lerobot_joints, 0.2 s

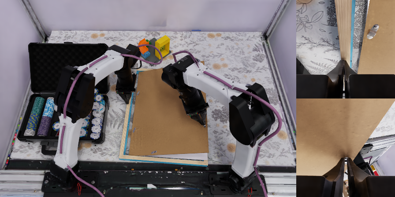R joints 38 106 86 -88 15 29, 203 -178 123, -7 -39 -92, 22 -90 37, 7. L joints -27 127 100 -64 3 -22, 339 111 33, -2 -5 -100, -10 -99 5, 0. Camera -186 -5 929, 51 3 -86, 2 -100 -2
{"right_j1.pos": 37.9, "right_j2.pos": 106.2, "right_j3.pos": 85.8, "right_j4.pos": -88.4, "right_j5.pos": 15.3, "right_j6.pos": 28.8, "right_grip.pos": 8, "left_j1.pos": -26.7, "left_j2.pos": 126.7, "left_j3.pos": 100.4, "left_j4.pos": -64.4, "left_j5.pos": 3.1, "left_j6.pos": -21.5, "left_grip.pos": 0}

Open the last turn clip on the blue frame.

{"right_j1.pos": 36.5, "right_j2.pos": 102.2, "right_j3.pos": 84.7, "right_j4.pos": -89.5, "right_j5.pos": 17.0, "right_j6.pos": 27.4, "right_grip.pos": 0, "left_j1.pos": -26.9, "left_j2.pos": 127.7, "left_j3.pos": 100.4, "left_j4.pos": -64.2, "left_j5.pos": 2.4, "left_j6.pos": -21.7, "left_grip.pos": 0}
